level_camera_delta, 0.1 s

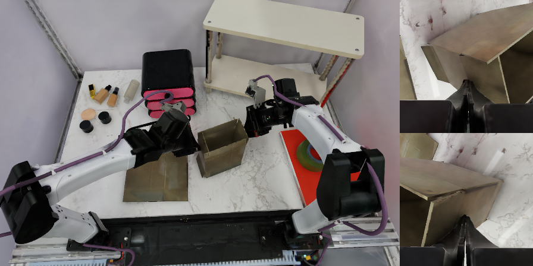R 129 716 414, -69 69 24, 69 50 52, 0. L -25 700 357, 48 71 52, 85 -53 -6, 0. Camera 858, -2 86 51, 100 2 0

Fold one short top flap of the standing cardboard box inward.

R488508481490497504500 L509515497498501500500
